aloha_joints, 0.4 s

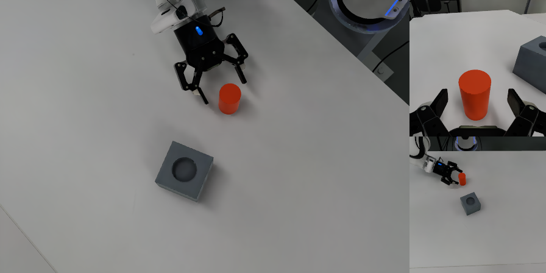R joints 1 18 -30 -128 70 94 -149, 497 -11 61, 20 90 -40, 98 -22 -1, 86. Camera 732 187 984, -15 -17 -97, -74 67 0
[0.017, 0.310, -0.531, -2.234, 1.221, 1.637, -2.596, 1.00]

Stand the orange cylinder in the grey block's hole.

[0.046, 0.298, -0.515, -2.268, 1.244, 1.704, -2.604, 1.00]
